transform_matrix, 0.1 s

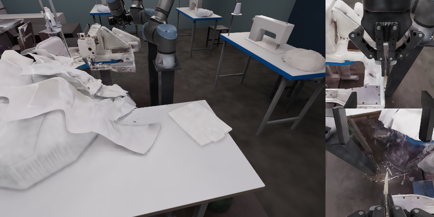R 242 28 304, -11 40 -91, 99 -6 -14, 6. L 251 98 348, -13 -74 -66, -99 5 14, 88. Camera 251 1348 616, -17 -77 -62, -98 21 0
right matrix: 0.117 0.988 -0.106 0.242 0.912 -0.065 0.405 0.028 0.393 -0.143 -0.908 0.304; gripper: 0.006
left matrix: 0.070 -0.989 -0.134 0.251 -0.672 0.052 -0.739 0.098 0.738 0.142 -0.660 0.348; gripper: 0.088

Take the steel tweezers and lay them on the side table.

right matrix: 0.116 0.988 -0.106 0.242 0.912 -0.064 0.406 0.028 0.394 -0.144 -0.908 0.304; gripper: 0.000
left matrix: 0.066 -0.988 -0.141 0.249 -0.667 0.061 -0.742 0.097 0.742 0.144 -0.655 0.347
